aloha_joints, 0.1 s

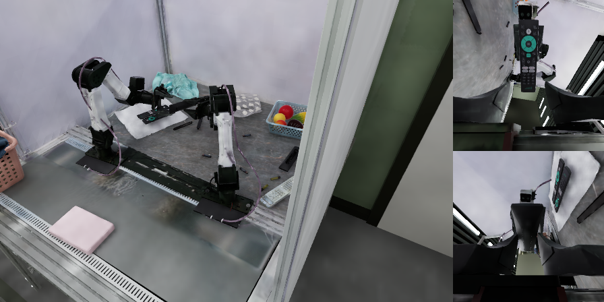R joints 32 123 59 65 -46 101, 347 73 149, 23 97 -1, -18 4 -98, 44. L joints 0 93 33 38 72 -79, 296 139 159, 31 -94 -11, 19 -5 98, 86. Camera -712 -644 902, 70 33 -64, 43 -90 0
[0.007, 1.621, 0.574, 0.667, 1.248, -1.377, 0.96, 0.553, 2.153, 1.029, 1.128, -0.805, 1.761, 0.49]

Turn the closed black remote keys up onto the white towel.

[0.006, 1.616, 0.580, 0.669, 1.243, -1.377, 0.96, 0.554, 2.151, 1.029, 1.118, -0.797, 1.754, 0.00]
